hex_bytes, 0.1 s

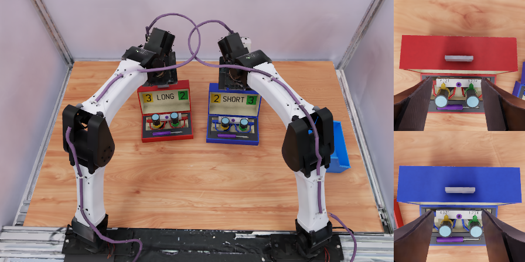R 114 773 656, 5 78 62, 100 -2 -7, 61. L -134 765 674, -5 77 63, 100 0 9, 60. Camera 942, -2 85 53, 100 2 0

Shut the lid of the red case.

8067FF7FF800800800525800800800800800800572
